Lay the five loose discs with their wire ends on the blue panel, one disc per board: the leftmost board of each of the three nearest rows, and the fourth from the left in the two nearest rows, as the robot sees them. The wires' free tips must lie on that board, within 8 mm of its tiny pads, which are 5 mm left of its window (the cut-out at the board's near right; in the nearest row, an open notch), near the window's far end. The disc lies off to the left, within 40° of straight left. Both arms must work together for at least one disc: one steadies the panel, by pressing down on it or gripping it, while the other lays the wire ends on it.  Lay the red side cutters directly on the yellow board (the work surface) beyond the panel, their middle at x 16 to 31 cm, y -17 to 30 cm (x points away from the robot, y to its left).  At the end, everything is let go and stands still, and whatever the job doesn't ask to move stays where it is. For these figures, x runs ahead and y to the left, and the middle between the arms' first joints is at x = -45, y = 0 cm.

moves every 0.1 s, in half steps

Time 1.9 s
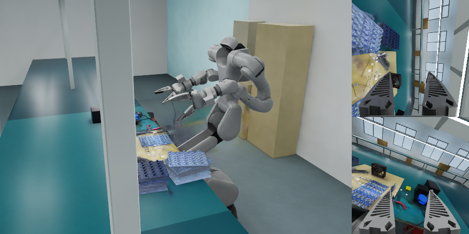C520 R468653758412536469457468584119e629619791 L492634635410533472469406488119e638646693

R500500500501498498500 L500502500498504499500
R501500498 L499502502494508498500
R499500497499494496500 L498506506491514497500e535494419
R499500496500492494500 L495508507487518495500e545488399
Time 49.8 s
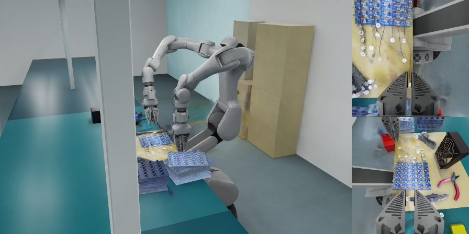C520 R460687717510591459403500475029e492578820 L505700644499600499595501531012e552552614

L500524500
L499520502
L497514503
L497510503
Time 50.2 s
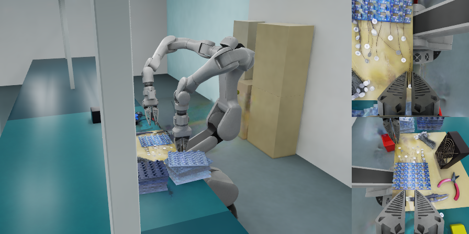C520 R460687717510591459403500475029e492578820 L506703643500600498595501532012e551554614

L495504502500500500494
L495502502500500500494
L497502503
L499502504502500501505
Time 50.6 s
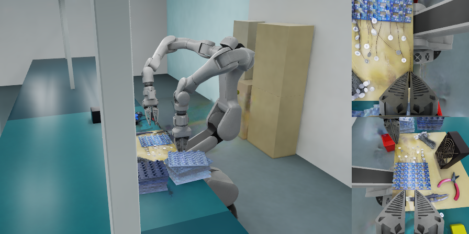C520 R460687717510591459403500475029e492578820 L505704643500600498595501531001e550554614

L499500504502500501505
L497500503500500500505
L497500501500500500505
L500500500500500500505
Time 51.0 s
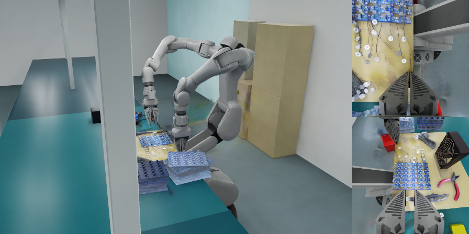C520 R460687717510591459403500475029e492578820 L505704644500600498595501531001e550554614

L500488500500500500505
L500476500500500500505
L495468520500498500505
L488466538500496500505
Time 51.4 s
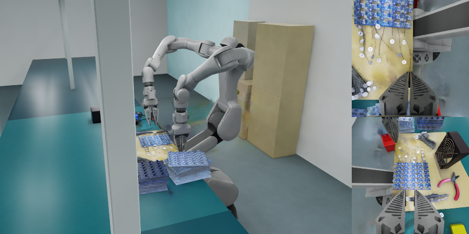C520 R460687717510591459403500475029e492578820 L504699647500600499595501533001e550552615

L477478553499496502505
L480494556498496499505
L488504551499498497505
L494506528499500497505
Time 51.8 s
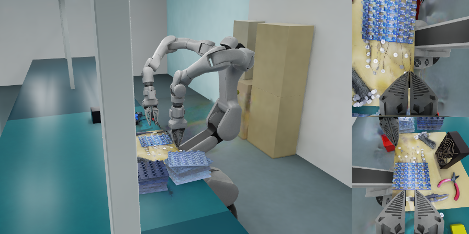C520 R460687717510591459403500475029e492578820 L500697657499600499594501535001e545552619

L494508521498498499505
L491506526498498499505
L493508525500498500505
L494506521500498500505
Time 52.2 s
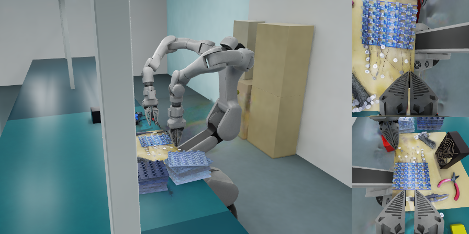C520 R460687717510591459403500475029e492578820 L498698662499600499593501536001e541555622

L496504516498498499505
L499504510498500499505
L500506506500500500505
L498508506500500500505e489494513
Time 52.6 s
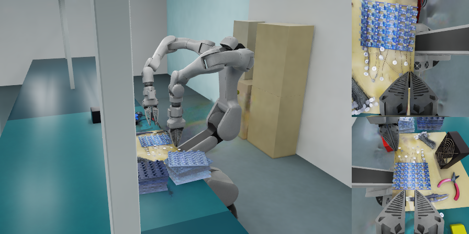C520 R460687717510591459403500475029e492578820 L498699664500600499593501537001e539556623

L498508506500500500505e488492517
L491506507500500500505
L493506508500500500505
L498506506500500500505
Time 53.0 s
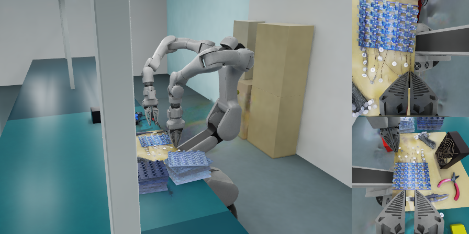C520 R460687717510591459403500475029e492578820 L497701665500600498593501537001e537555626

L500502506500500500505
L499500504500500500505
L499500502500500500505
L500500500500500500505
L500500500500500500505
L500506500500500500505
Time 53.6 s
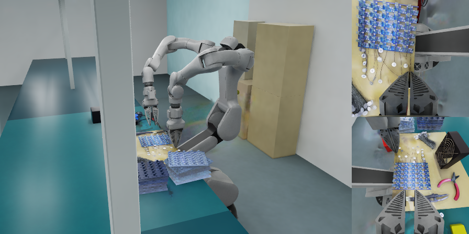C520 R460687717510591459403500475029e492578820 L497701666500600498593501537001e537555626

L501512498500500500505
L499512497500500500505
L498512499500500500505
L500508500500500500505
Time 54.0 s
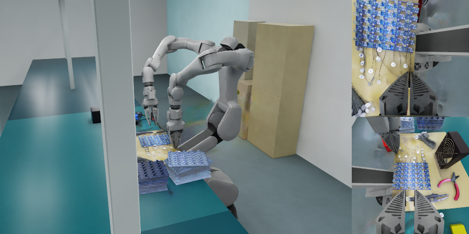C520 R460687717510591459403500475029e492578820 L497703665500600498593501537001e536557626

L500506500500500500505
L498504499502500501512
L498502499502502501512
L500500500500502500508
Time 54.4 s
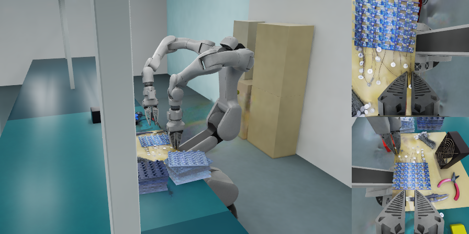C520 R460687717510591459403500475029e492578820 L497704665500600499593501537011e536557626

hold
hold
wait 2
L500492500
L500482500
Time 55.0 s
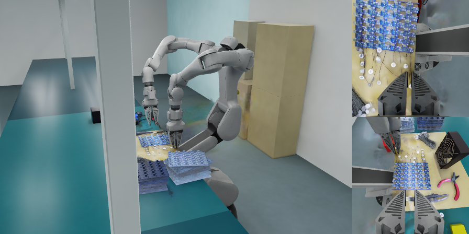C520 R460687717510591459403500475029e492578820 L497703665500600498593501536012e537556626

L502468501
L500456500
L498452499500498500540
L498452499500498500540
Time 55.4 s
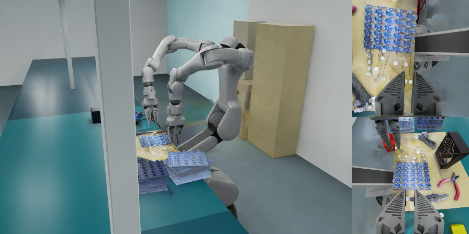C520 R460687717510591459403500475029e492578820 L497696665500600499593501537030e539552626

L501462498500500500530e513462507
L501472498500500500513e509466510
L495482502499502502506
L499494504
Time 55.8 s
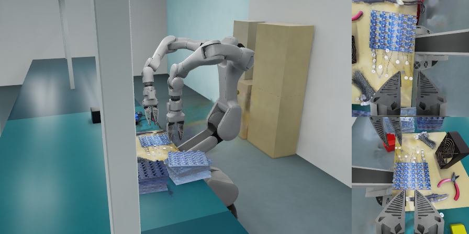C520 R460687717510591459403500475029e492578820 L497690665499600498593501537059e540546627

hold
hold
hold
hold
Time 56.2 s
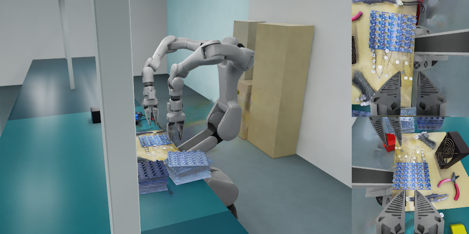C520 R460687717510591459403500475029e492578820 L497690665499600498593501537059e540546627

hold
hold
hold
hold
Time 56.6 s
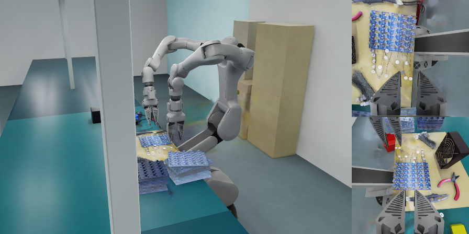C520 R460687717510591459403500475029e492578820 L497690665499600498593501537059e540546627

hold
hold
hold
hold
